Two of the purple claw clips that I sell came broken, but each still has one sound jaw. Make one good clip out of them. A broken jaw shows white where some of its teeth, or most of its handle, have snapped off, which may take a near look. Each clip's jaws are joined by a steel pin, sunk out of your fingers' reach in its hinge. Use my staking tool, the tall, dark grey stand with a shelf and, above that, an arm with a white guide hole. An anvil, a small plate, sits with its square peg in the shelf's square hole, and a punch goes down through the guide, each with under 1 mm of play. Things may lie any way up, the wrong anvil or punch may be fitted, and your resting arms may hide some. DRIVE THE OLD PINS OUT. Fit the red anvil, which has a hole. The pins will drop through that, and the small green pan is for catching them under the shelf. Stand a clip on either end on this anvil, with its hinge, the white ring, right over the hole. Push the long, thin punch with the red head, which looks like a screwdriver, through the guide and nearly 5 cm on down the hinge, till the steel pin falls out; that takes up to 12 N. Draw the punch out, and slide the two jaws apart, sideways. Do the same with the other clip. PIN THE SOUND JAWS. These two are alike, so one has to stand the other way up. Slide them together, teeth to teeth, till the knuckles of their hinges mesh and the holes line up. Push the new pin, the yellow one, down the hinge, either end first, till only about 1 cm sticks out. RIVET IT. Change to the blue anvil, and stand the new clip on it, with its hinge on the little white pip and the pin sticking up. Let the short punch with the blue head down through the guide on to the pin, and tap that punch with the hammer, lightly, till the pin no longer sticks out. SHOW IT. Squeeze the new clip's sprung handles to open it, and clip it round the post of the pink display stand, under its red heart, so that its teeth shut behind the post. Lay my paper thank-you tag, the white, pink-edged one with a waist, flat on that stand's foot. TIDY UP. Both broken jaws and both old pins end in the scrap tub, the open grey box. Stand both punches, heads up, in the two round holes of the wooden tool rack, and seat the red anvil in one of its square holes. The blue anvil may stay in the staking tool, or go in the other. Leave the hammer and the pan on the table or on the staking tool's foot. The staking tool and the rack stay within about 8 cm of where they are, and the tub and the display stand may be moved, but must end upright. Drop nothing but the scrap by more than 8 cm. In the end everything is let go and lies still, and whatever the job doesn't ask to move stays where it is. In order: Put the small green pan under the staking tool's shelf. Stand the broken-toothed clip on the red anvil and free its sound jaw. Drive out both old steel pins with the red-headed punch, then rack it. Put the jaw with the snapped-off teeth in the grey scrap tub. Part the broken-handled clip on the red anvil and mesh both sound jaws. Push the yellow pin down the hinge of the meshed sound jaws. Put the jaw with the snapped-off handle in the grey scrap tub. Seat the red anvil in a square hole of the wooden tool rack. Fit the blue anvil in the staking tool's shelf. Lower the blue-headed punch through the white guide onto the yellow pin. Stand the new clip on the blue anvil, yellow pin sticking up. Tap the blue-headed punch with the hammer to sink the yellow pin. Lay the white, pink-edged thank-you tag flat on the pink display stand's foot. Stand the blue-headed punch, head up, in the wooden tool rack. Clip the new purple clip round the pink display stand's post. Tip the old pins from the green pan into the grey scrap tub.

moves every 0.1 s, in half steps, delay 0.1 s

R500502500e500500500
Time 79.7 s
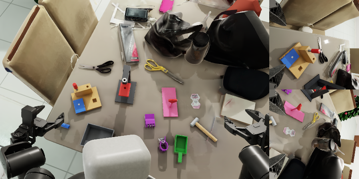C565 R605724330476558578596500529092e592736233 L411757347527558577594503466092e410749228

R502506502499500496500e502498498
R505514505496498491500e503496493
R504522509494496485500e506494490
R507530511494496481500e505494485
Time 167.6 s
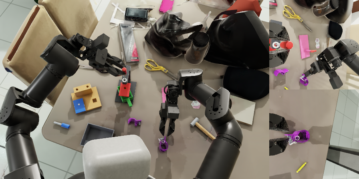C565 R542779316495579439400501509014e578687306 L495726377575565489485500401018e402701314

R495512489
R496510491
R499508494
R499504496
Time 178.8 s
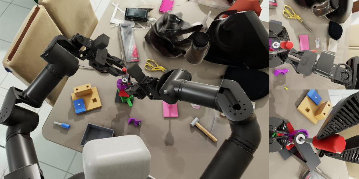C565 R493759373451578539563501577004e581661303 L495726377575565489485500401018e402701314

R502506500
R504504499
R504504499
R504504499
R504504499
R504504499
R504504499
R504504499
R503502497
R503502497
R502502498
R502502498
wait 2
L498516500
L498530500498498500490
L496530501
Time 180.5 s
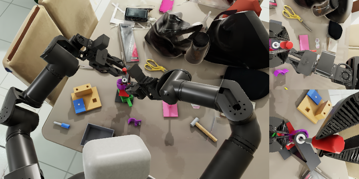C565 R493760373451578539563500577004e581661303 L495728377576564489485500401018e402701314

L498518500
L498510500
L498510500
L496514501
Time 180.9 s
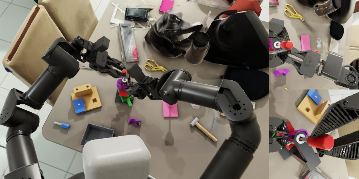C565 R494760373451578539563500577004e581661303 L494731377576565489486499401018e402703313

L496520501
L496524501
L494528499
L494530499
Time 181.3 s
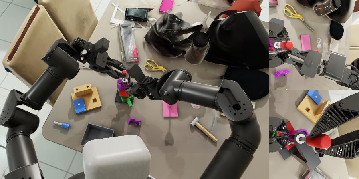C565 R494760373452578539563500577004e581661303 L494733377576564489485500401018e402704313

L494530499
L498520498
L496520499
L496522499
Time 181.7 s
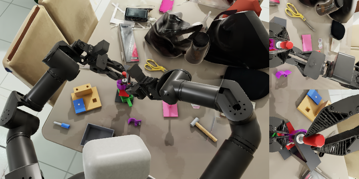C565 R494760373452578539563500577004e581661303 L494736377576564489486500401019e402705312

L498522500
L498524500
L498524500
L498522498
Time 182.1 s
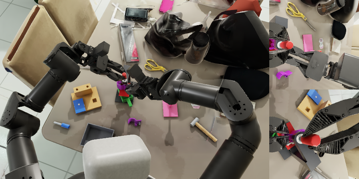C565 R494760373452578539563500577004e581661303 L494738377576564489486500401019e402706312

L498520498
L498518498
L496518499
L498520500
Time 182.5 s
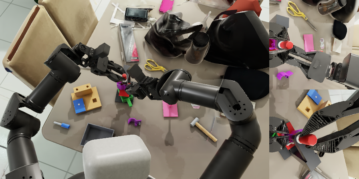C565 R494760373452578539563500577004e581661303 L494741377576564489486500401019e402707312

L500516500
L500512500
L498508500
L498506500
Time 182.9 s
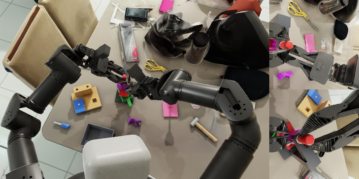C565 R494760373452578539563500577004e581661303 L494743377576564489486499401019e402708311

L500504498
L500504498
L498504500
L498504500
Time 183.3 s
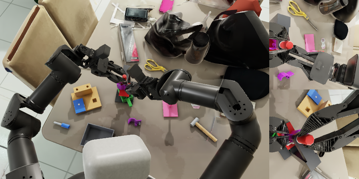C565 R494760373452578539563500577004e581661303 L494743377576564489486500401019e402708311

L498504500
L498504500
L498504500
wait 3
L502500500
L506496501
L504484501
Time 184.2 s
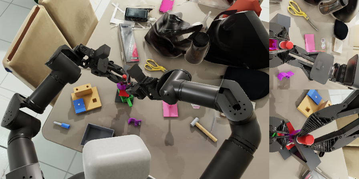C565 R494760373452578539563500577004e581661303 L494743377576565489486499401019e402708311

L504472499
L504460499
L506456499
L504456499
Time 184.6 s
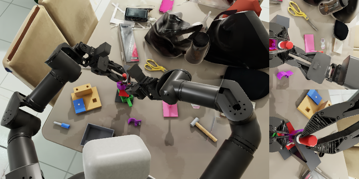C565 R494760373452578539563500577004e581661303 L494739377575565489487499401019e402706312

L504456499
L502450500
L502446498
L502462498
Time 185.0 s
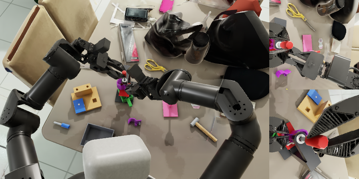C565 R494760373452578539563500577004e581661303 L494733377575565489487498401018e402703313

L504478499
L504488499
L504488499
L504488499
L504488499
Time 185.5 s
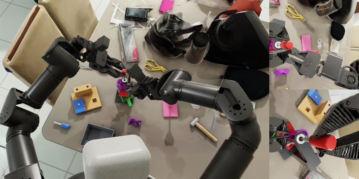C565 R494760373452578539563500577004e581661303 L494730377575565489487499401018e402702314

L504492499
L504494499
L502496498
hold
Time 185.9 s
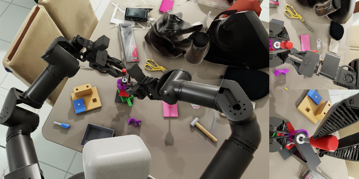C565 R494760373452578539563500577004e581661303 L495729377575565489486499401018e402702314

hold
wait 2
R496502491
R494502483
R488502476
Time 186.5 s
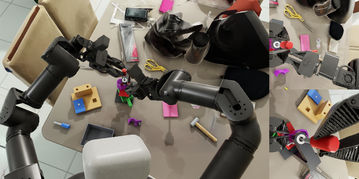C565 R494760372452578540564500577004e582661303 L494729377575565489486499401018e402702314

R485502471
R495498470
R508494472
R517490478
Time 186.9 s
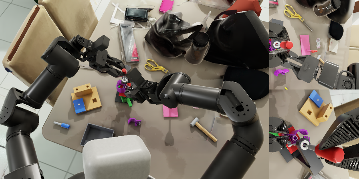C565 R494760368452578539564500577004e584661302 L494729377575565489486499401018e402702314

R517488484
R511484493
R510484498
R512482497
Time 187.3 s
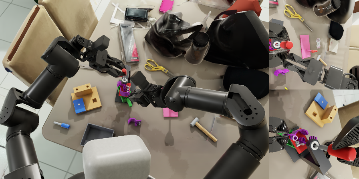C565 R498760363453579538564501577004e588660298 L494729377575565489486499401018e402702314

R512482499
R509482502
R507482503
R505482503
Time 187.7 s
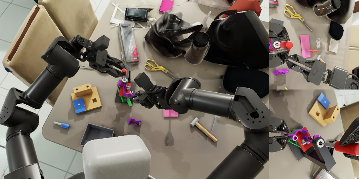C565 R503759361453580538564501577004e591659296 L494729377575565489486499401018e402702314

R501482504
R505474503
R509466502
R510462506
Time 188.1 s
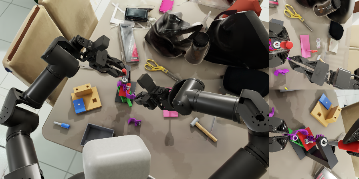C565 R506758360453580538564501577004e594658293 L494729377575565489486499401018e402702314

R507462505
R501468506
R496476509
R492484510
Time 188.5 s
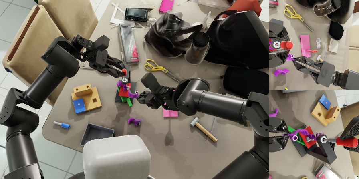C565 R508755359453580538564501577004e596657290 L494729377575565489486499401018e402702314

R490486510
R490484509
R490484510
R492488508
R495492505
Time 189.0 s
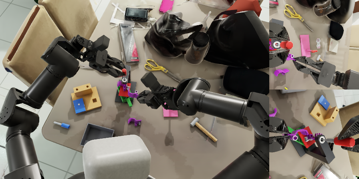C565 R508753359452579539563501577004e596656290 L494729377575565489486499401018e402702314

R499496504
R498496502
hold
hold
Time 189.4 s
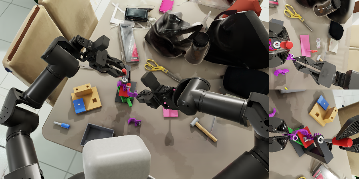C565 R507753360452578539563501577004e596656290 L494729377575565489486499401018e402701314

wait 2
L500464500
L500426500
L503400503
L505400503
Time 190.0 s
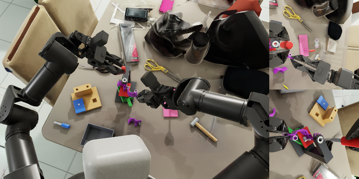C565 R507753360452578539563501577004e596656290 L494720377575565489487498401018e402698315

L502440502
L502478502
hold
hold
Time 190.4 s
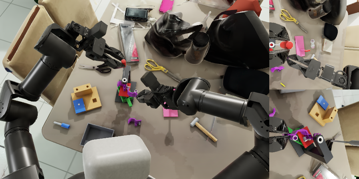C565 R507753360452578539563501577004e596656290 L494710377576565489486500401018e403693317

L494506501500498498490e495506497
L471520507499494494490e478526486
L436542517496486491490e458548469
L403562522493476489490e440562452
L373576521494470491490e427568433
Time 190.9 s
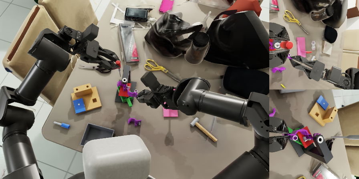C565 R507753360452578539563501577004e596656290 L486716379579561493493498400018e397699312

L354582515497468495490e422564417
L341582506500466500490e419552408
L339576494501468506490e423536405
L349564487502472510490e432518411
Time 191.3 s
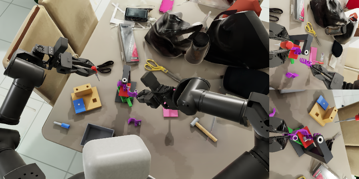C565 R507753360452578539563501577004e596656290 L456732381580559511516496401018e382710296

L373548484503478512490e446506424
L404532483503486512490e460498443
L442518489502492508490e476496467
L476506495e491498486
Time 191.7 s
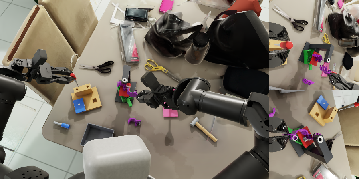C565 R507753360452578539563501577004e596656290 L433741379573564522530499405018e372712283

L496500499
hold
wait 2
L500520500
L500540498500500502490
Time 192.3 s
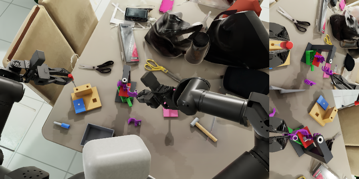C565 R507753360452578539563501577004e596656290 L431742378573565523531500405018e371712281

L500540498
L502526498
L500520500
L498520500
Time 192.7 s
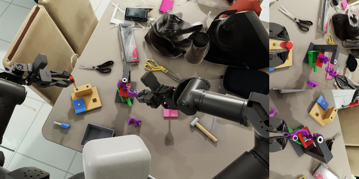C565 R507753360452578539563501577004e596656290 L431748378572565523531500405018e372714280

L498526500
L500532500
L502536498
L500536498
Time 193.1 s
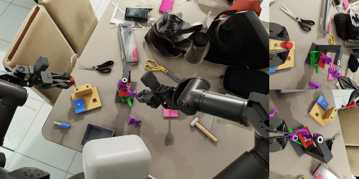C565 R507753360452578539563501577004e596656290 L431752378572565524531500405018e372715279

L500534498
L500530500
L500524500
L500514500
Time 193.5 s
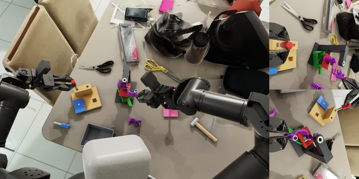C565 R507753360452578539563501577004e596656290 L431758378572565523531500405018e373717278

L500512500
L500514500
L502516498
L502516498
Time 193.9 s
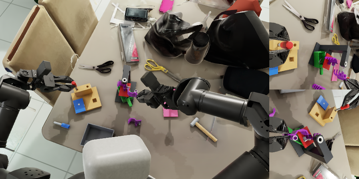C565 R507753360452578539563501577004e596656290 L431760378572565523531500405018e373718278

L500514500
L500514500
L500508500
L500506500
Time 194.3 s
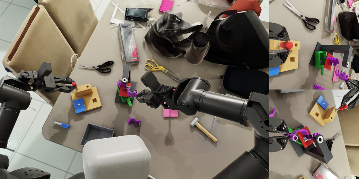C565 R507753360452578539563501577004e596656290 L431762378572565523531500405018e374719278

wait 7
L500500500
L500498500
L500498500498500500518
L500498500498500500518
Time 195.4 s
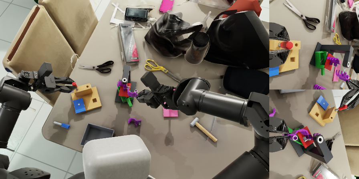C565 R507753360452578539563501577004e596656290 L431763378572565523531500405019e374719278

L500498500500500500515
L500500500500500500506
hold
hold
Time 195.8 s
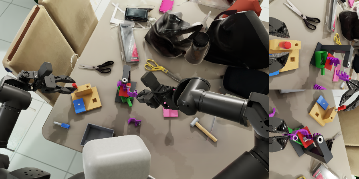C565 R507753360452578539563501577004e596656290 L431763378572566523531499405034e374718278

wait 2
L485484495
L469470489
L467452491500500502516
L478442495500500502516
L485434497502500500527
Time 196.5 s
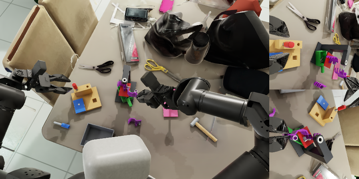C565 R507753360452578539563501577004e596656290 L426754376572566522531499405046e371715277

L483432498502500500519
L489460498502500500512
L496484501
hold
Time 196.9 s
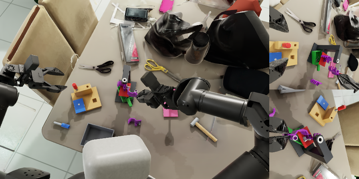C565 R507753360452578539563501577004e597657290 L424746376572566523531500405064e369711277

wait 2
R500514475498494498497e509510496
R498542412493484497497e534540478
R497568345491476498497e559570454
R496564320496472499497e569582433
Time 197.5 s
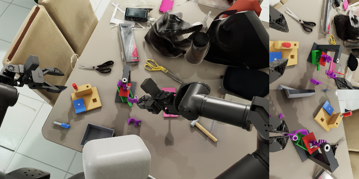C565 R508758349450580534557500582003e601661286 L424746376572566523531500405065e368711277

R496542341500476500497e559572427
R495518399500486502497e537546446
R496506458500494502497e515518476
R498500490
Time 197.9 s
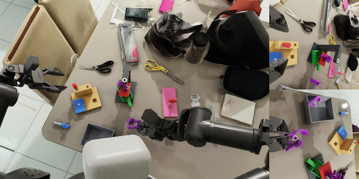C565 R508765323447580527546500589003e611673275 L424746376572566523531500405065e368711277

R499502496
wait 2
R500512498
R500524500
R502534502
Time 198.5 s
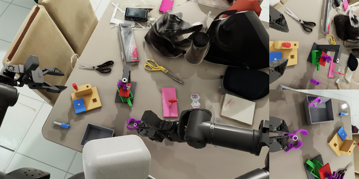C565 R507766323446580528545500589004e611674275 L424746376572566523531500405065e368711277

R503532503
R502530502
R502528502
R502518500
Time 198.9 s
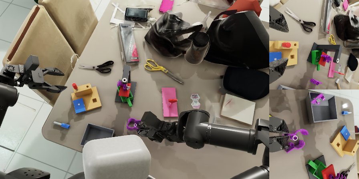C565 R508772324446580528545500589004e610676276 L424746376572566523531500405065e368711277

R502516500498498498497
R500518502
R501520504
R500518502
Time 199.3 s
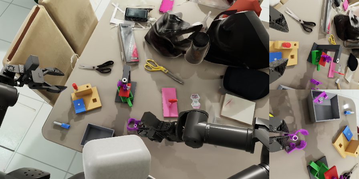C565 R508775324446580527544500590004e609678278 L424746376572566523531500405065e368711277

R502516500
R502516500
R502516502
R502514502
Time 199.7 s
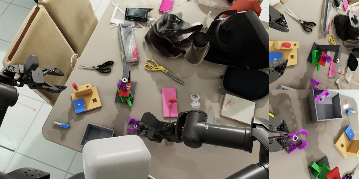C565 R508777324446580527544500590004e609679279 L424746376572566523531500405065e368711277

R502512500
R500512500
R500510500
R502510500
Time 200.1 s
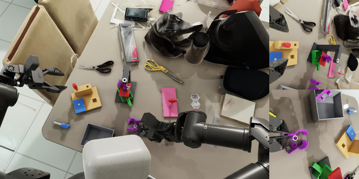C565 R508779324446580526544500590004e608680280 L424746376572566523531500405065e368711277

R502510502
R502510502
R500510500
R502510500498500498497
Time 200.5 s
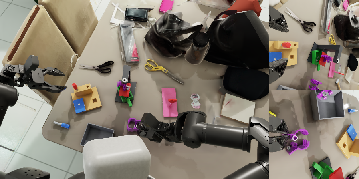C565 R508781325446580526544500590004e608680280 L424746376572565523531500405065e368711277

R502510502
R503508503497500497497
R503508503
R503508503499500496497
